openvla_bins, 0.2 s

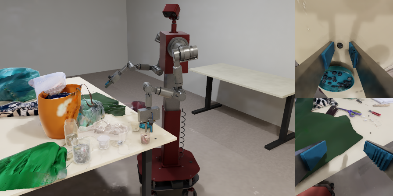R -385 -120 2472, -75 64 14, -12 -34 93, 74. L 10 225 1805, 0 94 34, -92 13 -36, 30. Base. Head 51 47. Camera 843, 0 -94 -34

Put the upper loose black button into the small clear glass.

128 128 128 128 128 128 255 129 128 128 128 128 127 14 128 128 128 128 128
